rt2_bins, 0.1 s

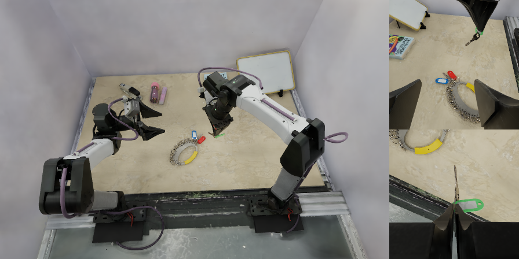R 253 -80 190, 11 24 -97, 44 -88 -17, 2. L 290 133 219, 19 -98 -2, -98 -19 1, 74. Camera -149 13 879, 52 -2 -86, -4 -100 -1

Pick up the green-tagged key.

0 128 128 128 127 122 142 255 128 128 128 128 128 127 34
